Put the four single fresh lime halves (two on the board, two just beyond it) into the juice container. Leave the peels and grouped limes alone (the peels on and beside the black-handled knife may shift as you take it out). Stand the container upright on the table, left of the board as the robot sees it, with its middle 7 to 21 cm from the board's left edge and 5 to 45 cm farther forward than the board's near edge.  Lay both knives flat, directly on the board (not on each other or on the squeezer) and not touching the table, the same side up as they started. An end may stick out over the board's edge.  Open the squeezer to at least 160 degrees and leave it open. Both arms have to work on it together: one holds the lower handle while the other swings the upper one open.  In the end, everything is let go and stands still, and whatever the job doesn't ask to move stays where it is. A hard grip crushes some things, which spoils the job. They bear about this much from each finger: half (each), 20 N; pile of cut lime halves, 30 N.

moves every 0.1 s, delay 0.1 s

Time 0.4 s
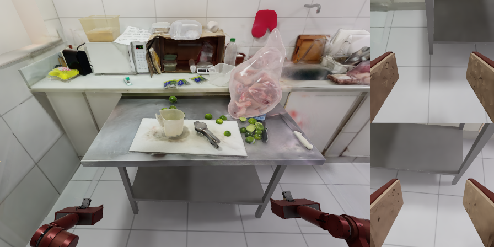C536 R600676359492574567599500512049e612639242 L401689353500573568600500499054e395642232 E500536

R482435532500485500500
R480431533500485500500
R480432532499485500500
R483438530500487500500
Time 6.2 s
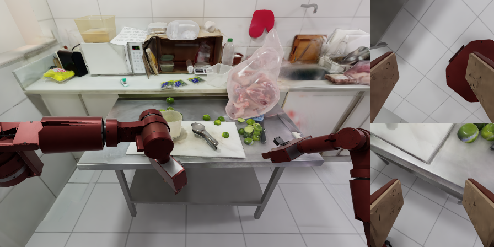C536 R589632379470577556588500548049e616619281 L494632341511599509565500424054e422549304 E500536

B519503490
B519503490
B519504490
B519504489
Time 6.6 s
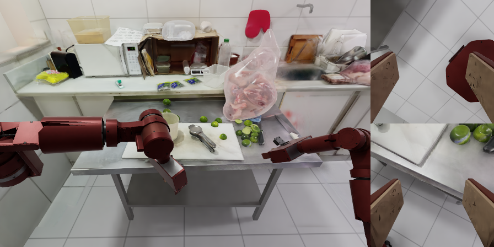C537 R586633378470577556588500547049e612619280 L489632341511599509564500423054e417549305 E500536

B519504489
B519503490
B519503490
B519503490
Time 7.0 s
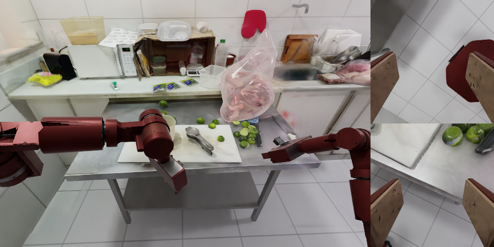C536 R584631380470577556588500548049e611618281 L488631341511599509565500424054e416548304 E500536

B519503489
B519504489
B519504490
B519504490
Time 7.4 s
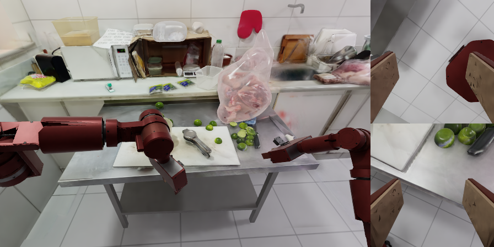C536 R586631379471577557589500545049e610617280 L489630343511599509563500422054e416547308 E500536

B519503490
B519503490
B519503489
B519503489
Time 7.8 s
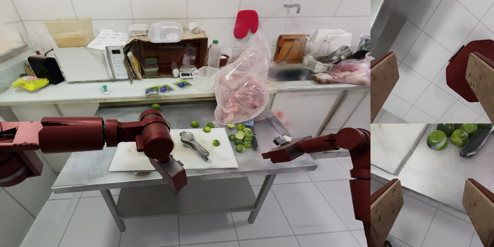C536 R589632378470577556588500547049e615618280 L493631341511599509564500423054e420548305 E500536

B519504490
B519504490
B519504490
B519503490
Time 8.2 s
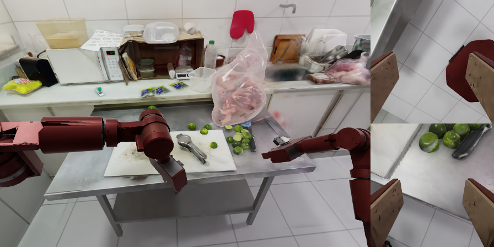C536 R585631380470577556588500547049e611618282 L489631343511599509564500423054e417548307 E500536

B519503489
B519503490
B519503490
B519503489
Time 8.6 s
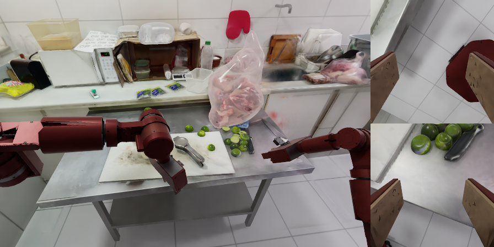C537 R590637377470577556588500547049e617624279 L494637339511599509564500423054e422554303 E500536

B519503490
B519503490
B519503489
B519503490
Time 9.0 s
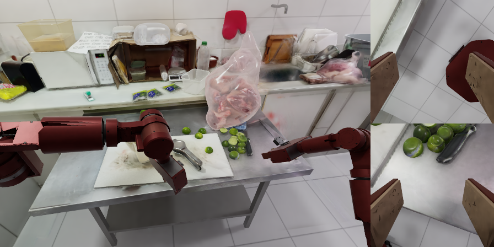C536 R587631380470577556588500547049e613617282 L491630342511599509564500423054e419547305 E500536

B519503489
B519503490
B519503490
B519503489
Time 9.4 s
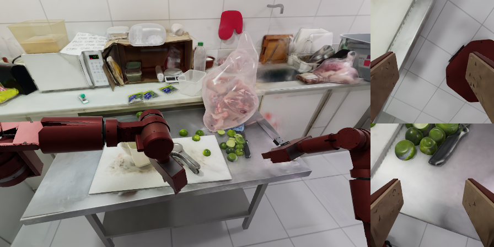C537 R588637378471577557589500546049e613624279 L492636341511599509563500423054e419554305 E500536

B519502490
B519502490
B519502490
B520502490
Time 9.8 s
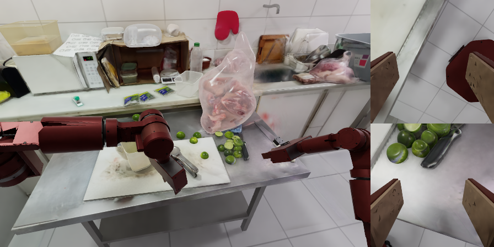C536 R584635379470577556588500547049e610622281 L488634342511599509564500423054e416552306 E500536

B520502489
B520502489
B519502490
B519502490
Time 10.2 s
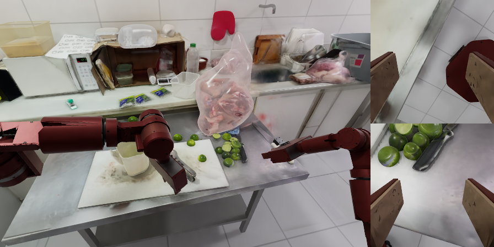C536 R584635376470577556588500547049e609622278 L487634339511599509564500423054e415552303 E500536

B519502490
B519501489
B519501489
B519501490
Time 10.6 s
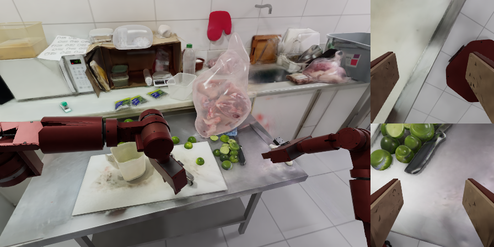C536 R585628379470577556588500547049e611615281 L489627342511599509564500423054e416545306 E500536

B519502490
B520502490
B520502490
B520502489
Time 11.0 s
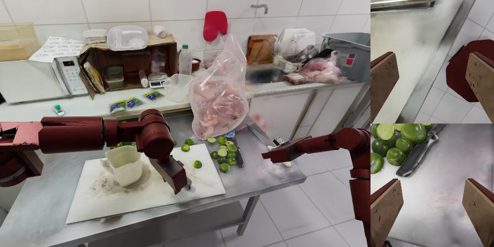C536 R585633380470577556588500548049e612620282 L489633342511599509564500423054e417550305 E500536

B520502490
B519502489
B519502489
B519502490
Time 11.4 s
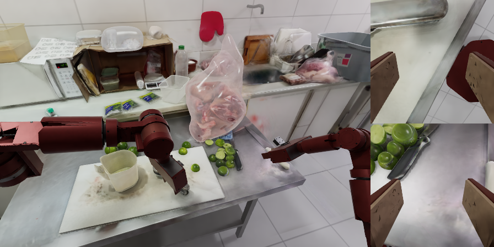C536 R586633379471577557589500546049e611619281 L489632343511599509563500422054e416549308 E500536

B519502490
B519502490
B519501490
B519501490
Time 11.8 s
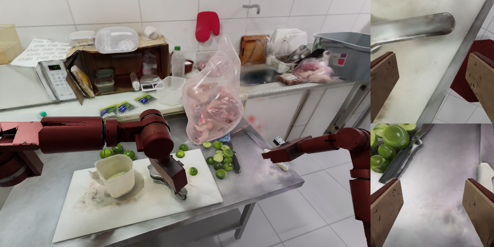C536 R586630380470577556588500547049e612617281 L490630342511599509564500423054e418547306 E500536

B520501489
B520502489
B520502489
B520502490
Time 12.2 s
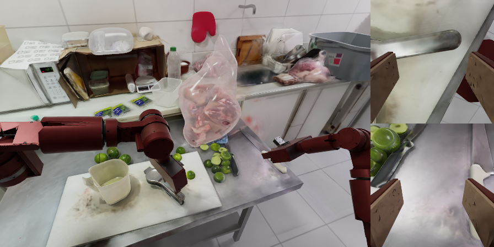C537 R585634380471577557589500546049e610621281 L488634343511599509563500423054e416551307 E500536

B519502490
B519502490
B519502490
B519502489
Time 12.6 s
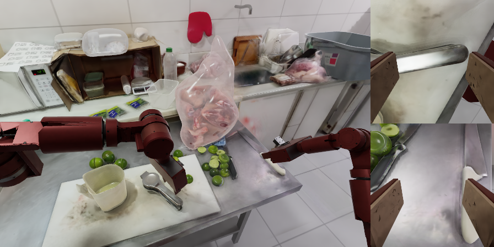C536 R587635378470577556588500548049e614622280 L491635339511599509565500424054e419552302 E500536

B519502489
B519502489
B520502490
B520502490
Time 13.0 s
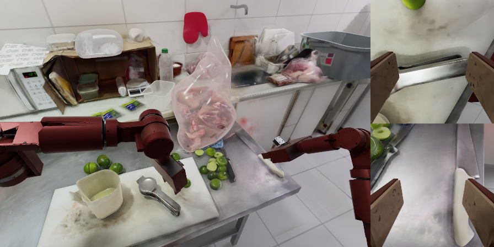C536 R585634377470577556588500547049e610620279 L488633340511599509564500423054e416551304 E500536

B520502490
B520502490
B519502490
B519502490
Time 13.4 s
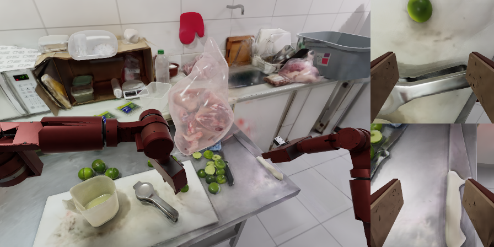C536 R587630379470577556588500548049e613617281 L491630341511599509564500423054e419547304 E500536

B519502490
B519502489
B519502489
B519502489
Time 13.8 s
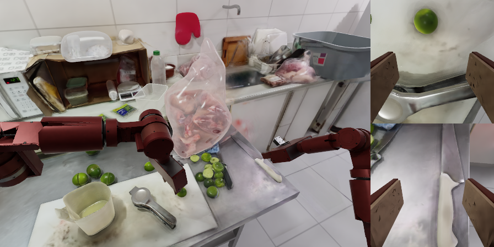C536 R586632380470577556588500547049e612619282 L490632342511599509564500423054e418549306 E500536

B519502490
B520502490
B520502490
B520502490
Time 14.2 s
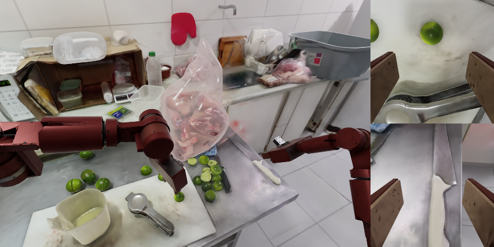C536 R585630379470577556588500548049e611617281 L489629341511599509564500423054e417547305 E500536

B520502490
B514501492
B509501495
hold
